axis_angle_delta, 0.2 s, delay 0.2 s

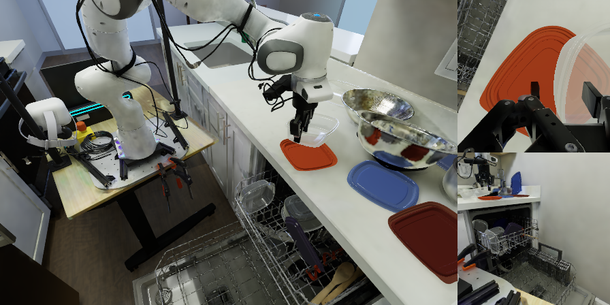R 544 376 77, 6 11 -99, -22 97 9, 50. Camera 833 -186 517, -57 49 -66, 65 76 0

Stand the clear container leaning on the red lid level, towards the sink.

position: 0.0 0.2 -0.6; rotation: 0.10 -0.77 -0.64 2.1; gripper: 0.0
